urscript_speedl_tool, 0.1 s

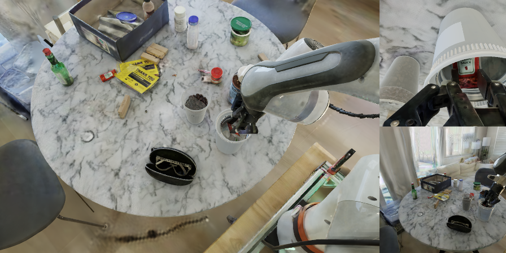R 134 725 368, -39 92 -7, 18 0 -98, 30. Camera 844, 0 89 45, 100 0 0

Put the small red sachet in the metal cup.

speedl(in_tool([0.000, 0.000, 0.000, 0.00, 0.00, 0.00]), a=5)
rq_move(255)
